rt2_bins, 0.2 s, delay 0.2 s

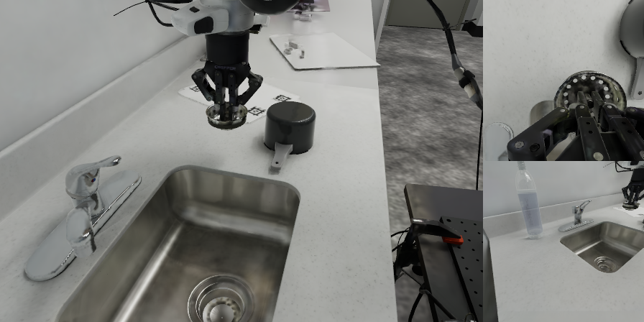R 612 -122 100, 3 -4 -100, -100 -1 -3, 13. Camera 452 448 406, 18 -80 -58, -97 -23 0

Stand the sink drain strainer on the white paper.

0 131 84 126 128 128 111 255
